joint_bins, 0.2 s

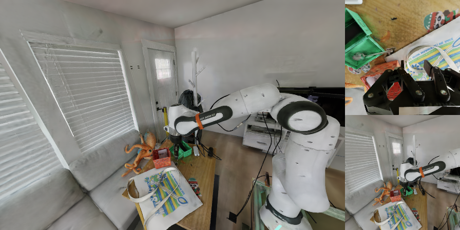R joints 9 1 -2 -113 5 116 -25, 563 91 138, 3 7 -100, -51 86 5, 50. Camera 236 571 654, 53 -77 -36, -84 -53 -9

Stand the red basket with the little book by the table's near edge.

129 139 129 143 126 123 123 145
